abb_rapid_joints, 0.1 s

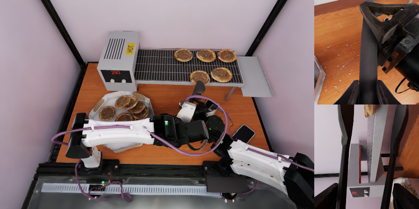R joints 46 50 9 38 23 92, 259 -136 205, 93 37 -6, -6 0 -100, 55. L joints -84 100 93 -56 -40 -53, 149 -93 242, 68 -28 -68, -36 -93 2, 18. Camera -147 1 851, 52 2 -85, 2 -100 -2
T_ROB_R: MoveAbsJ [46.2,49.8,9.0,37.6,23.5,92.3], vmax, fine, tool0;
T_ROB_R: g_MoveTo 55.3;
T_ROB_L: MoveAbsJ [-83.9,100.4,93.3,-55.8,-40.2,-53.1], vmax, fine, tool0;
T_ROB_L: g_MoveTo 17.6;

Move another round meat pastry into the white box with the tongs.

T_ROB_R: MoveAbsJ [43.1,52.4,8.6,42.8,19.3,92.4], vmax, fine, tool0;
T_ROB_R: g_MoveTo 44.8;
T_ROB_L: MoveAbsJ [-82.9,101.4,91.3,-52.4,-39.5,-50.6], vmax, fine, tool0;
T_ROB_L: g_MoveTo 11.9;
